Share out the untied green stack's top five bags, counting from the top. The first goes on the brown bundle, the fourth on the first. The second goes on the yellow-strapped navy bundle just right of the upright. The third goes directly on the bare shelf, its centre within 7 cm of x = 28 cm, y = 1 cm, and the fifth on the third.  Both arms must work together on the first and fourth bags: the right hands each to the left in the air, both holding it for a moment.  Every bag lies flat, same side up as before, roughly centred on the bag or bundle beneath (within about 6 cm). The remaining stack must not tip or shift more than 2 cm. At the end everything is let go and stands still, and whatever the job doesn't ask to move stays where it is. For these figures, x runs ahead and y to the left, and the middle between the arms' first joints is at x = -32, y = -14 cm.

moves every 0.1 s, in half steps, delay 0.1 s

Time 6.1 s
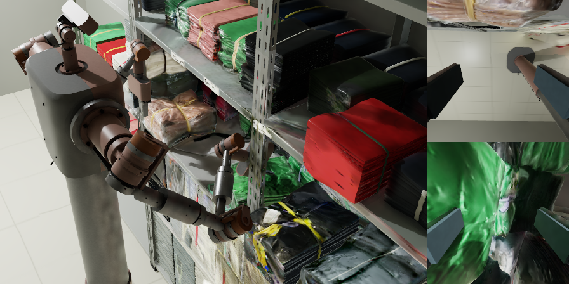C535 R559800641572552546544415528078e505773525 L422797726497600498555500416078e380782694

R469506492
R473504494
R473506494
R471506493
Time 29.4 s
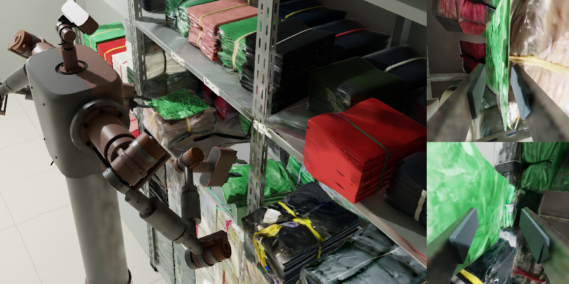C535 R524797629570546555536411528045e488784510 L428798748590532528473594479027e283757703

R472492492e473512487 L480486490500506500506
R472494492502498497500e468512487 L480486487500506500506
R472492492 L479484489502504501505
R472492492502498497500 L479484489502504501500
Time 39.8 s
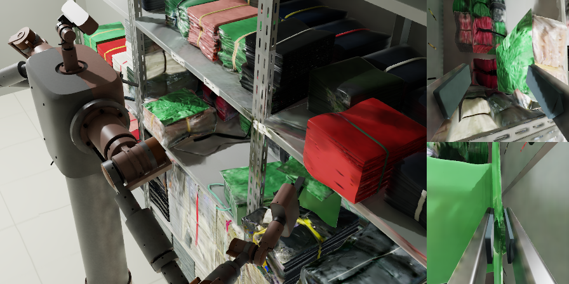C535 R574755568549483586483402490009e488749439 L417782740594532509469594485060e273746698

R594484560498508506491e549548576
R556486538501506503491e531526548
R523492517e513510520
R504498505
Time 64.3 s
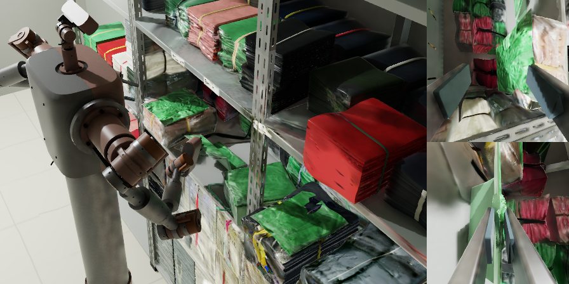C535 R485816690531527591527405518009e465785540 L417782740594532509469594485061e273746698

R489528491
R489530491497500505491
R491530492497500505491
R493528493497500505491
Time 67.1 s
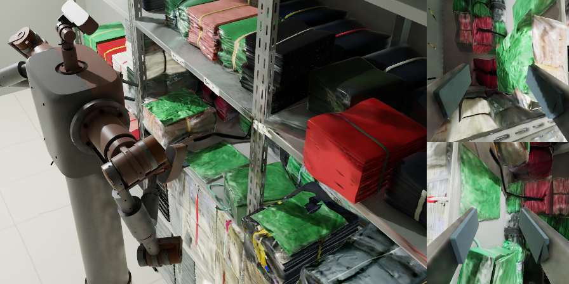C535 R480803655550544575532410531045e451791520 L417782740594532509469594485061e273746698

R549434441487522491500e502498511
R549434441485522490500e509498520
R528458468493512493500
R507484493
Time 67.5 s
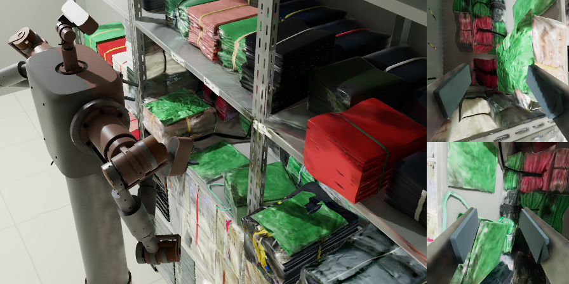C535 R487793646561546565531411534045e451791522 L417782740594532509469594485061e273746698

hold
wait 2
R536516499497502501500e518500502
R628552496492508502500e564496503
R737574482488520504500e614488506
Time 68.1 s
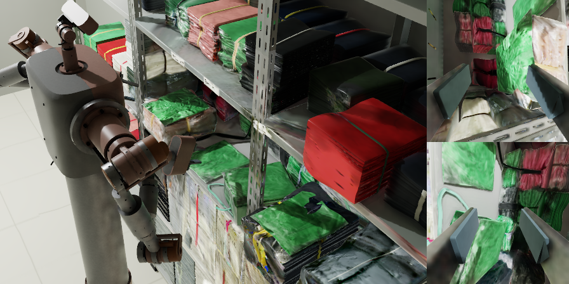C535 R496798646560548563533413535045e458790522 L417782740594532509469594485061e273746698

R805562460491528506500e641476506
R796528449497530508500e633468504
R709504455501522506500e591472503
R592494478503510502500e539486501
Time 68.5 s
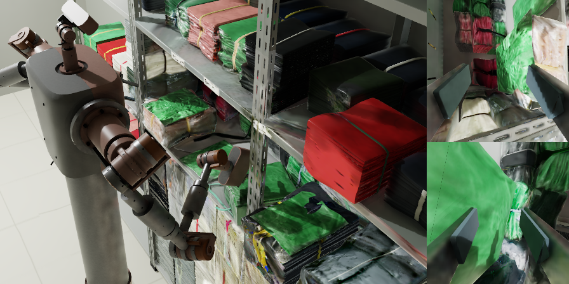C535 R552806637569553549543415531045e478786523 L417782740594532509469594485061e273746698

R520498494
hold
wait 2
R500508500
R500520500497500501500
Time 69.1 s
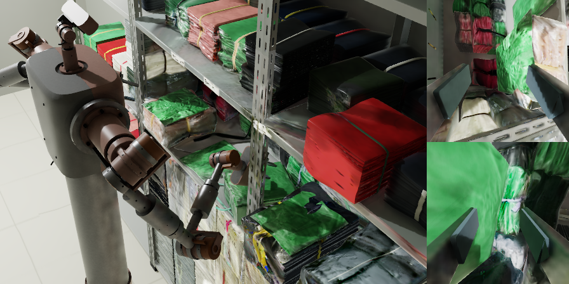C535 R553806637569553549543415531045e481785523 L417782740594532509469594485061e273746698

R500528500
R500528500
R500518500
R497510498
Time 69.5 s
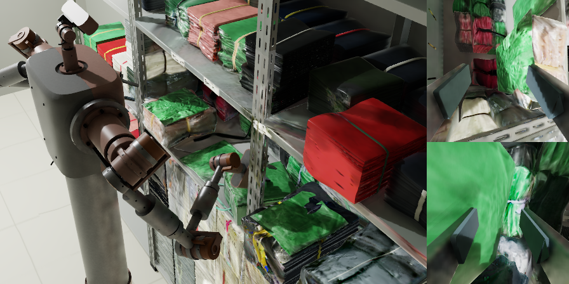C535 R553809638569553549543415531045e481786522 L417782740594532509469594485061e273746698

R493508496
R483508494
R474506493
R470508491
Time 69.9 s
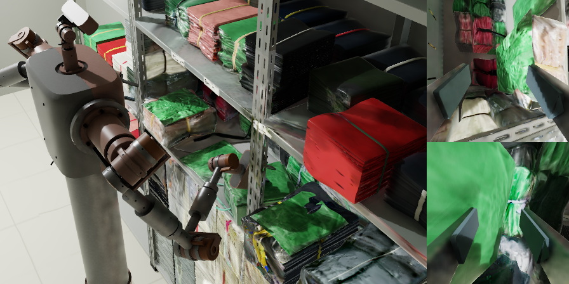C535 R551809637570552549543415530045e479786522 L417782740594532509469594485061e273746698

R470508491
R471508493
R471508493
R477508492
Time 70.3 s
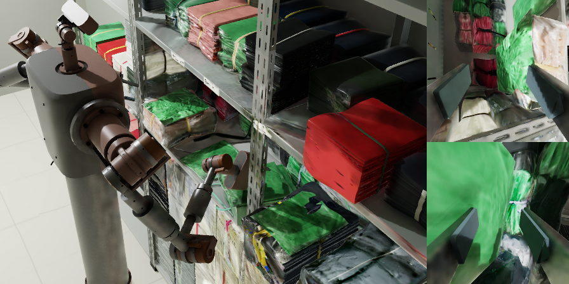C535 R546809636570552549543415530045e476787520 L417782740594532509469594485061e273746698

R483508494
R486490496
R486472496
R455454485502498497500
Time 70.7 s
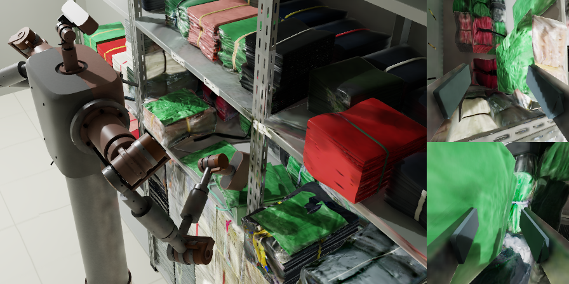C535 R543808634569554548544416532045e473788519 L417782740594532509469594485061e273746698

R424440478508494491500
R409438471509494489500
R409440468508494491500
R409438468508494491500
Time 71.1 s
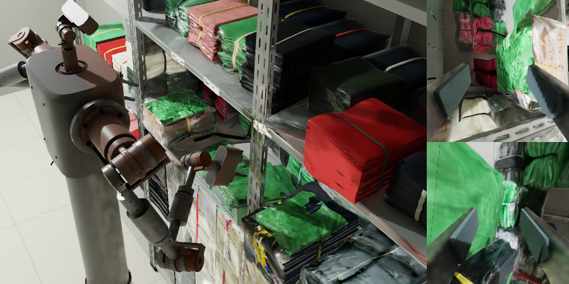C535 R526795630570546554537411528045e466790513 L417782740594532509469594485061e273746698

R408440470509494489500
R408440470509494489500
R408440470506492490500
R447464483503496495500
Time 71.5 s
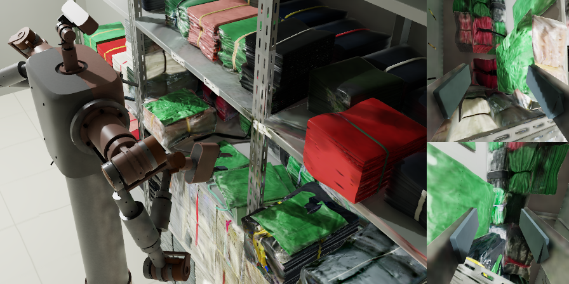C535 R507782623571538560529407524045e458792507 L417782740594532509469594485061e273746698

R482490495
hold
hold
hold
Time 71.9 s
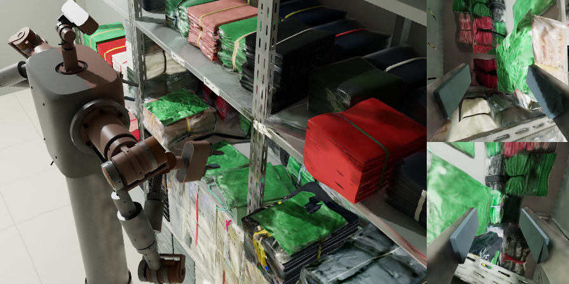C535 R505781623571537560528407524045e455792505 L417782740594532509469594485061e273747698

L506502502503498499500e503506499
L521512504505492496500e515526495
L543522506508488491500e531550489
L567528500512484489500e548572488
L585526490512482489500e564584486
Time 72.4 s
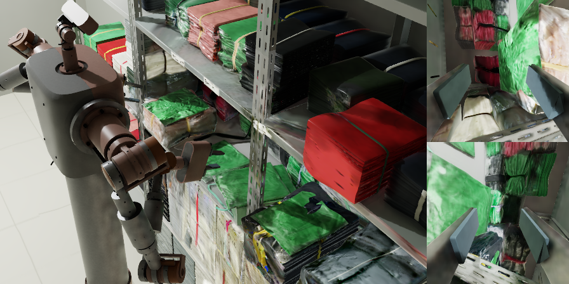C535 R505781623571537560528407524045e455792505 L427786742594526521476597490061e281757696

L600516473513486487500e577586487
L606502463516488486500e583582489
L601492457512490489500e581568495
L582486457505494492500e569552496
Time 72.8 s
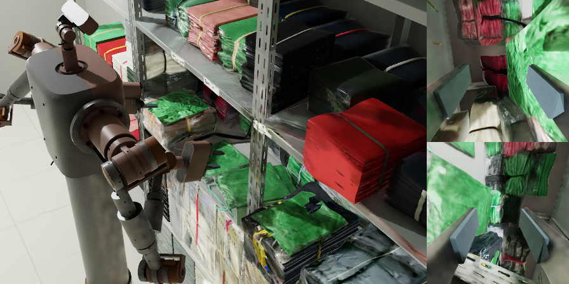C535 R505781623571537560528407524045e455792505 L445787736594516530483599499061e292769695

L553488469502498494500e544532497
L523492486e519512500
L505498496
hold
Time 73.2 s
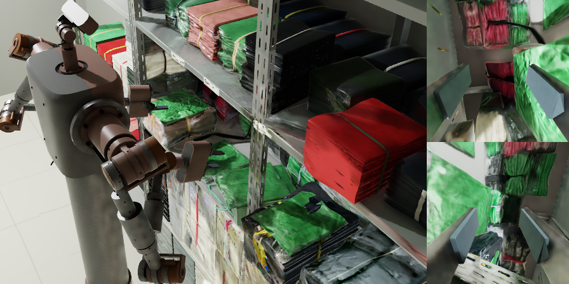C535 R505781622571537560528407524045e455792505 L451786732594514531486599500061e300776693

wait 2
L508504488e508508488
L529510450498502499500e527526465
L560512398496504495500e551546435
L589498353494508491500e577558412
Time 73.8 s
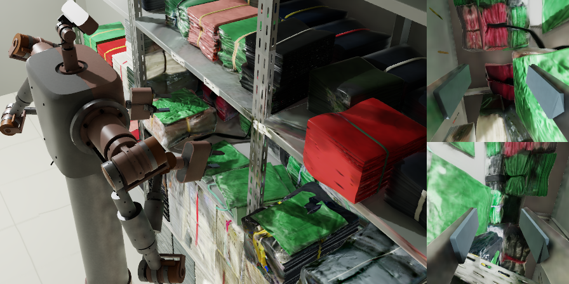C535 R505781623571537560528407524045e455792505 L457788722594513531486599499061e306780686

L608468322496512488500e597558396
L615432312495512485500e608548393
L607408324497512482500e607534402
L584404357499512483500e590520422
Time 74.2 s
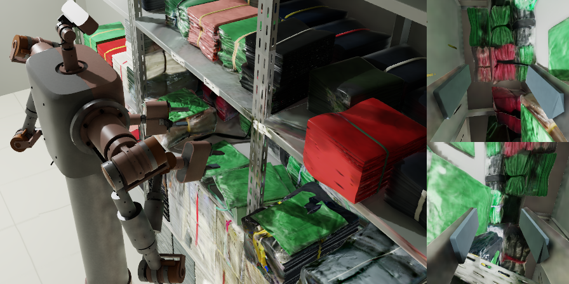C535 R505781622571537560528407524045e455792505 L479777686598504522496600500061e323789669

L550432411500508488500e558510449
L521470463498502496500e526504478
L505494492
hold
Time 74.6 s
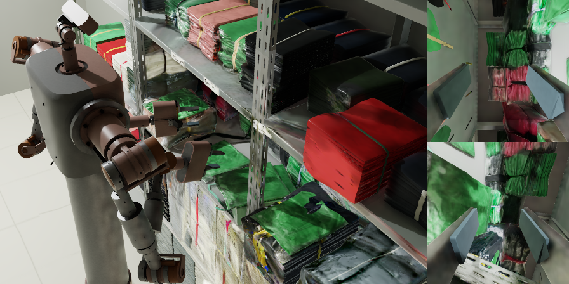C535 R505781622571537560528407524045e455792505 L485768675598500519500600501061e332791661

hold
hold
R499510497503498499500
R498520492506494499500
R499528487506494499500
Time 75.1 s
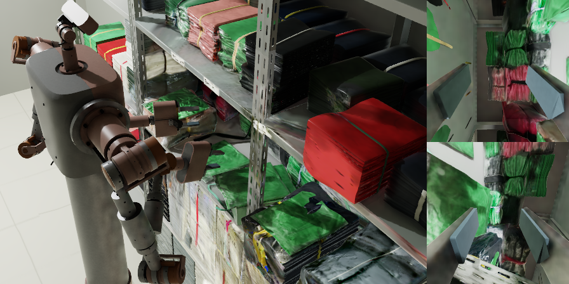C535 R505782622570535562527406522045e455792502 L485768675598500519500600501061e332791661

R499528487506494499500
R498528489506494499500
R498528489506496499500e490494456
R498528489506496499500e486494458
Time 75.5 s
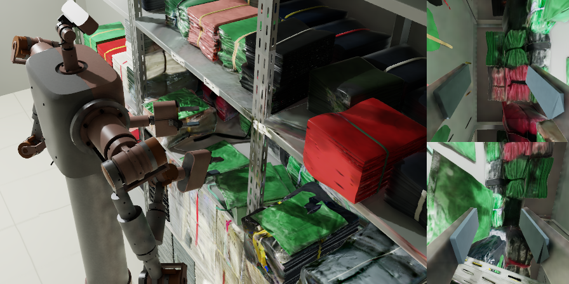C535 R504787620568532567526405519045e456791492 L485768675598500519500600501061e332791661

R499530487506494499500
R499530487506494499500
R499528487506496499500
R496528488506496499500
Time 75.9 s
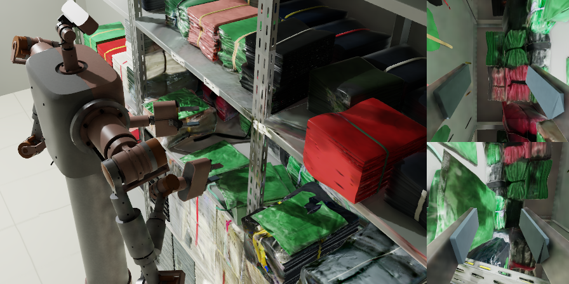C535 R504793618565527571525404514045e455789484 L485768675598500519500600501061e332791661

R498528489506494499500
R498530489506494499500
R499528487506494499500e483492470
R498528489506494499500
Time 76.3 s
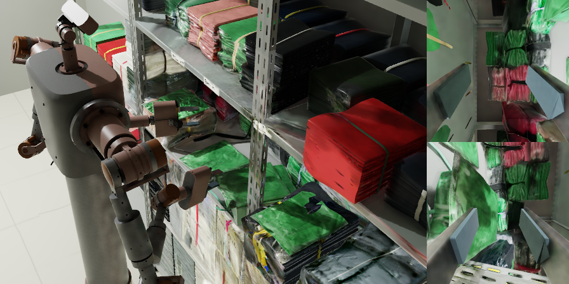C535 R503798617562524575524403511045e454788479 L485768675598500519500600501061e332791661

R499530487506496499500
R499530490504496498500
R498530492503496499500
R500528493503496499500
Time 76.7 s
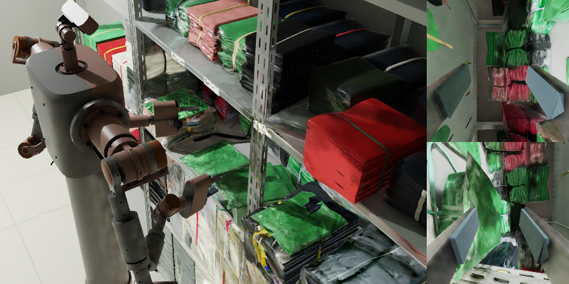C535 R503804615560520577523403508045e451786475 L485768675598500519500600501061e332791661

R500528493
R502530494503498499500
R502530497
R503530499
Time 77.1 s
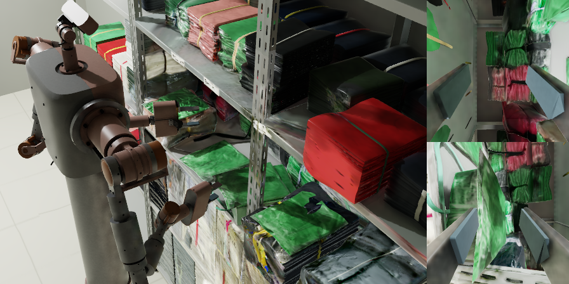C535 R503810613559519579523403506045e448786473 L485768675598500519500600501061e332791661

R503528499
R509526501
R514524504
R520514506
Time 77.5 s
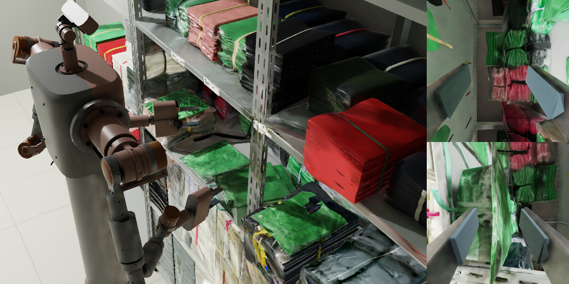C535 R504816613559519579523403507045e447786475 L485768675598500519500600501061e332791661

R523506508
R528500508
R528500508
R523488508
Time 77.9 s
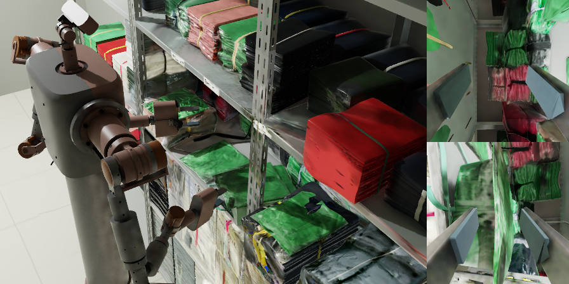C535 R509816616559519579524403506045e450787476 L485768675598500519500600501061e332791661

R520478506
R518470505
R517470506
R511482505500500500460
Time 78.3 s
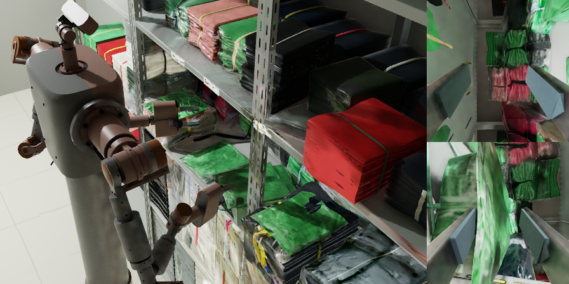C535 R513811617559519579523403506045e455787477 L485768675598500519500600501061e332791661

R503494502500500500460
R500500500500500500474
R500500500500500500491
R500500500500500500491
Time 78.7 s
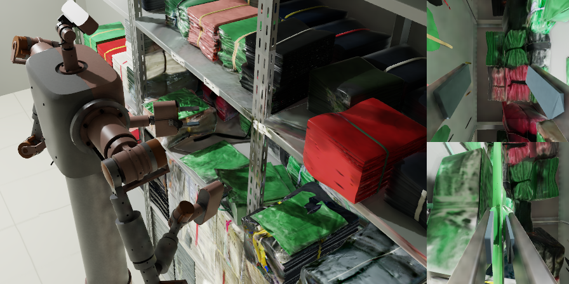C535 R514810617559519578524403506010e457787477 L485768675598500519500600501061e332791661

R500500500500500500491
R492454509504496490491
R485406519507492481491
R482388536508490479491
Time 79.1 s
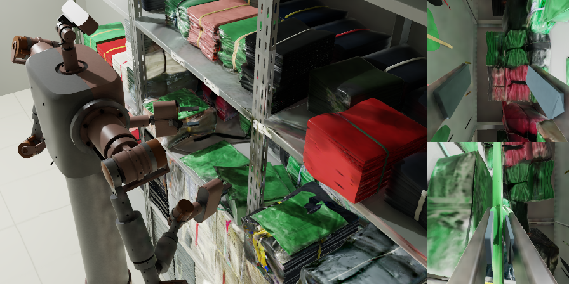C535 R512802618558514580517402505010e460787478 L485768675598500519500600501061e332791661

R483392546507490481491
R484404566506490487491
R486416581505490492491
R486422593506488494491
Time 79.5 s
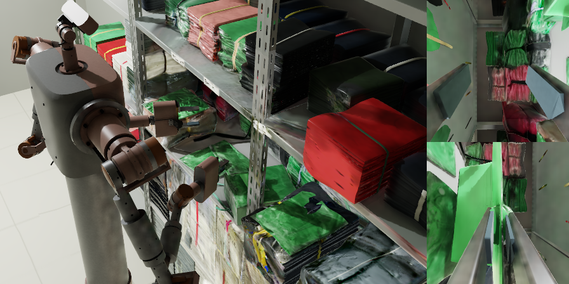C535 R510783630554505584506400503010e469787485 L485768675598500519500600501061e332791661

R487426596505488496491
R487426596503488495491
R487426596503488495491
R488426597503488495491
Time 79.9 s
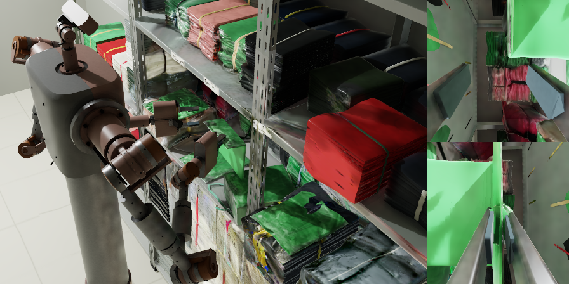C535 R507769649546502589502400501010e482786503 L485768675598500519500600501061e332791661

R488426597503488495491
R491454558504492498491
R497482519
hold
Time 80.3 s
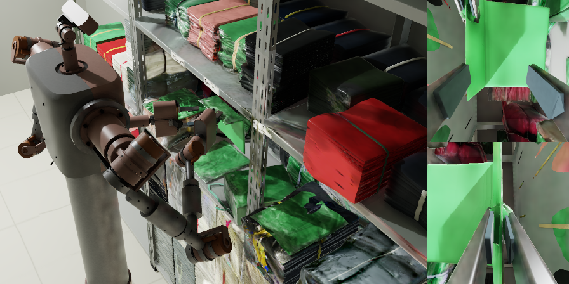C535 R505759662541499591500400499010e489783516 L485768675598500519500600501061e332791661

hold
hold
L525484506
L548468510498502499500
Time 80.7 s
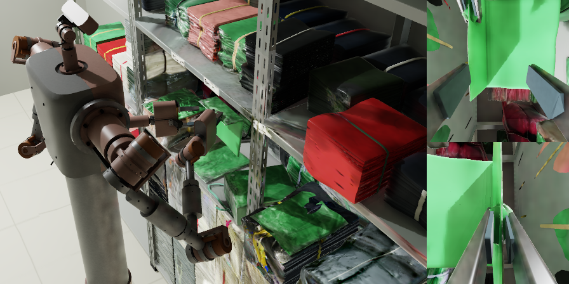C535 R505759662541499591500400499010e489783516 L487768675598501519499600500061e336791663

L560456510
L562458511e582502569
L536472506501500498460e550500548
L511488502503500499460
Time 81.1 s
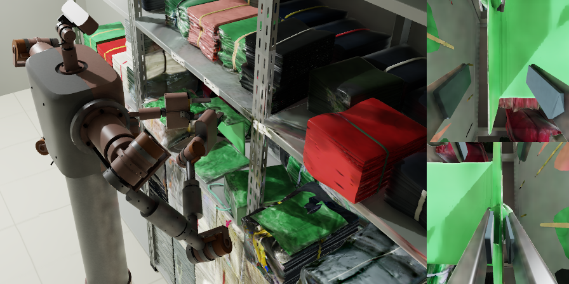C535 R506759662541499591500400499010e489783516 L498759678598499519501600500041e347792672

L501500498500500500460
L500500500500500500475
L500502500500500500491
L500502500500500500492
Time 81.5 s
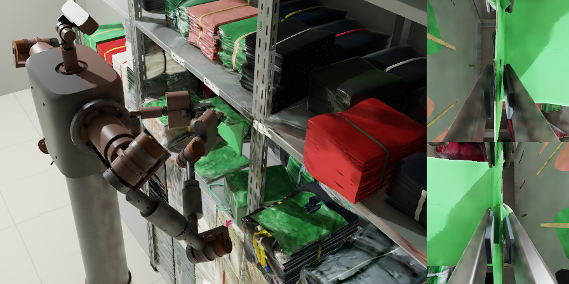C535 R506759662542499591500400499010e489783516 L498759677598499518501600500010e349792674

L500502500500500500492
hold
hold
hold
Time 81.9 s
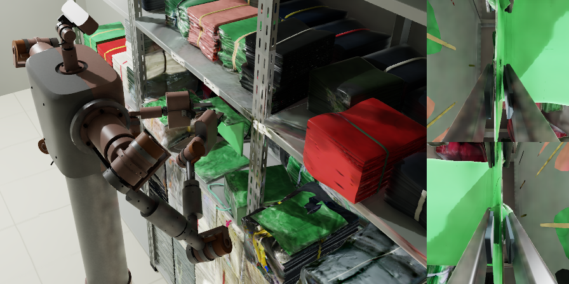C535 R506759662542500591500400499010e489783516 L498759677598499518501600500010e349792674

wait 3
R500500500501500498540
R500500500500500500540
R501502498498500499536
R500502500500500500513
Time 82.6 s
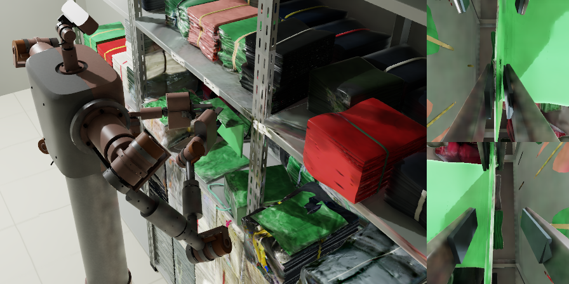C535 R505759662541499591500400499058e489783516 L498760677598500518500600500010e349792674

hold
hold
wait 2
R489484476
R480468454
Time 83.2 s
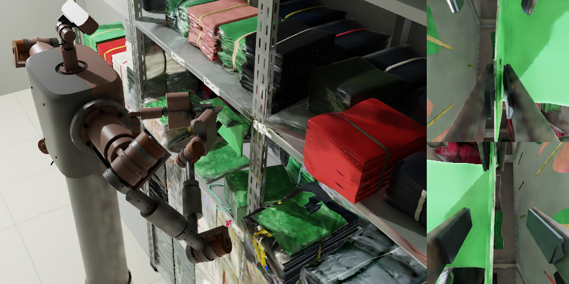C535 R504757661541499591500400498060e490783514 L498760677598500518500600500010e349792674

R470454436500500500485
R468450427500500500485
R480468457500500500494
R494490487
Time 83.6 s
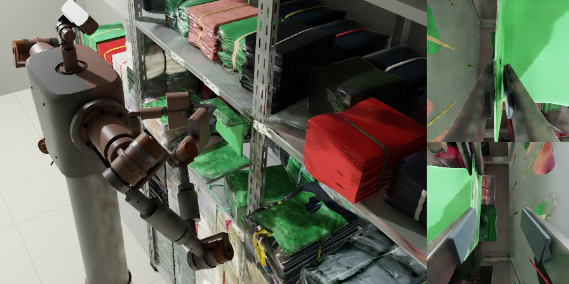C535 R499749649541499591500400499046e491783509 L498760677598500518500600500010e349792674

hold
hold
hold
hold
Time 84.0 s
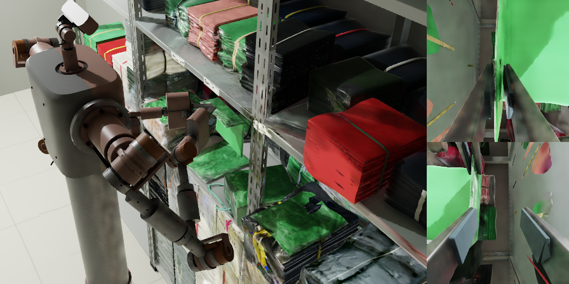C535 R499749649541499591500400499046e491783508 L498760677598500518500600500009e349792674

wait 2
L501500510e500500504
L500500533502498497492e494500513
L498500563502494494492e489498521
L493502593503492492492e484496533
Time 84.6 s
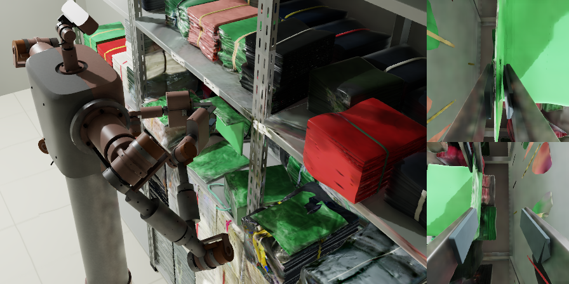C535 R499749649541499591500400499046e491783508 L498760683598497520503600500009e347792677

L490502617504492490492e479494541
L482500636506492490492e474492548
L475500650506494490492e472490551
L467498659509494494492e472486556
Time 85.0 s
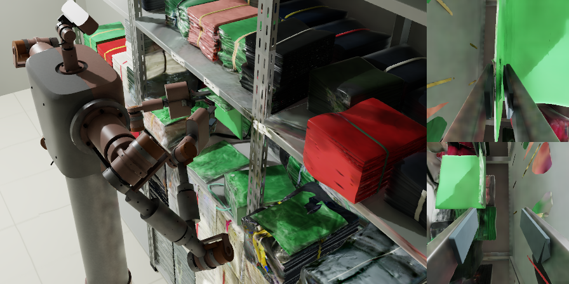C535 R499749649541499591500400499046e491783508 L494760709596489524511599501009e343790685

L460500664510494499492e471484557
L451498663506496502492e469482556
L442496662504498505492e471480553
L436496661502496508492e472478551
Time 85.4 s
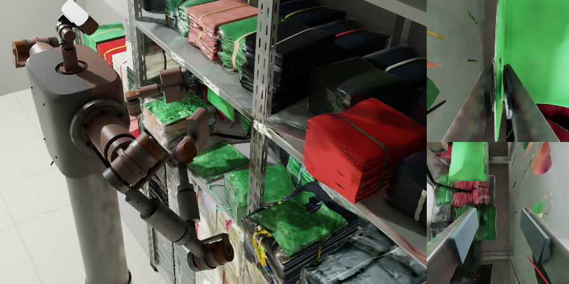C535 R499749649541499591500400499046e491783508 L485760741596489525511599502009e337787696

L431496653504492512492e473478549
L431494639498492511492e475478543
L433492621498492511492e480480535
L440492602496492510492e485484528
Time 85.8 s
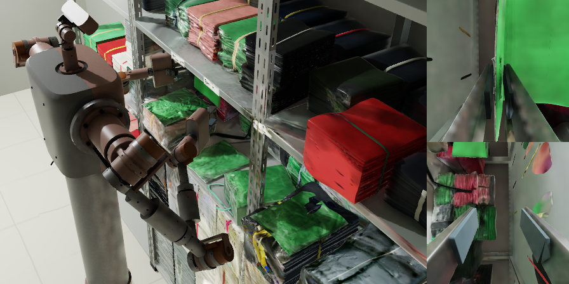C535 R499749649541499591500400499046e491783508 L471760769596496529503600501009e333783704

L453492577498494506492e489488521
L471494546498496503492e494492513
L489496517e497498505
L498498503
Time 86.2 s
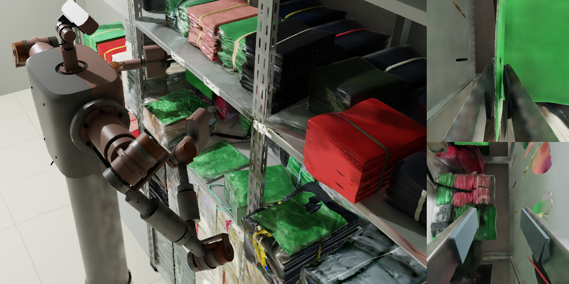C535 R499749649541499591500400499046e491783508 L465759779595500532500600500009e331781707

hold
hold
hold
L488510490e491504485
L455536462495502504492e464514449
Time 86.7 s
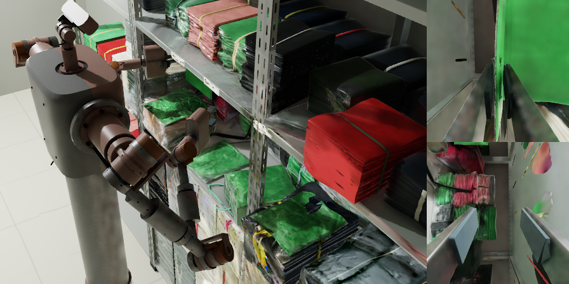C535 R499749649541499591500400499046e491783508 L464759778595500532500600500009e328782704

L420562432490502508492e435518409
L396570417491500511492e418512384
L396560425492498512492e420502387
L428540449495498508492e445496422
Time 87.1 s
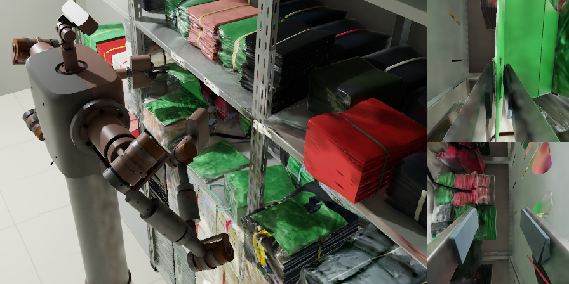C535 R499749649541499591500400499046e491783508 L444772762595510531492599494009e317784688

L468516480e477496466
L492504495
hold
hold
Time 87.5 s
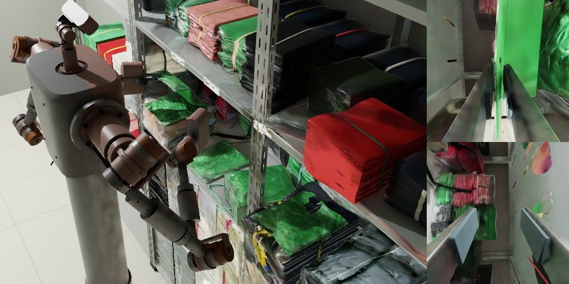C535 R499749649541499591500400499046e491783508 L442773761594510531491599493009e313783682

hold
R517518504496504502500e502500501
R562564511486512510500e508496510
R616622512474526519500e516492520
R656662500464538527500e521488530
